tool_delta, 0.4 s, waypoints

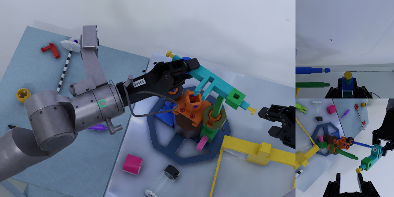R 206 733 281, -51 69 51, -52 -72 46, 36. L 77 734 382, 91 3 41, 2 -100 2, 20. Camera 1031, 0 91 41, 100 0 0

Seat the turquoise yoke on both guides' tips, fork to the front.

R497494486498500499500 L501500499500500500480
